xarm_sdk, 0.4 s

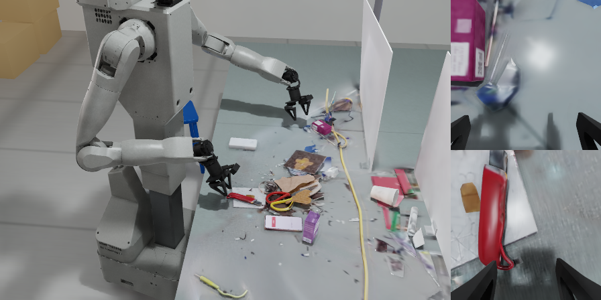R 385 -137 72, 50 1 -87, 3 -100 0, 50. L 509 570 80, 40 -24 -88, -48 -88 1, 89. Base. Head 0 38. Camera 965 -1532 1310, -32 76 -56, 92 39 0
right.set_servo_cartesian([385.4, -136.6, 71.6, 179.9, -30.0, 1.7])
right.set_gripper_position(473)
left.set_servo_cartesian([509.4, 570.4, 80.2, 179.1, -27.9, -28.3])
left.set_gripper_position(842)
base.move(0.0, 0.0, 0.0)
head.move(0.0, 37.7)

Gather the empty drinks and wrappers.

right.set_servo_cartesian([385.5, -136.5, 71.5, 179.9, -29.9, 1.8])
right.set_gripper_position(469)
left.set_servo_cartesian([509.3, 570.3, 80.0, 179.0, -27.9, -28.2])
base.move(15.1, 12.4, -0.8)
